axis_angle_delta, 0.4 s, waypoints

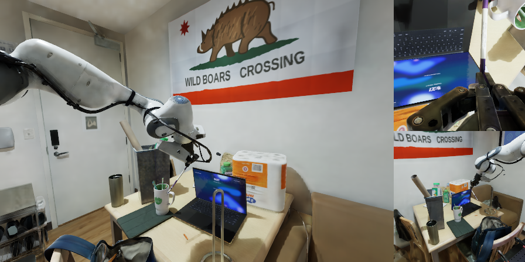R 732 -95 336, 41 33 -85, -18 94 28, 5. Camera 211 -619 582, 75 66 -12, 66 -75 -2

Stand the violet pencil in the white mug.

position: 0.9 6.5 7.2; rotation: 0.18 -0.76 0.62 28.2; gripper: 0.0
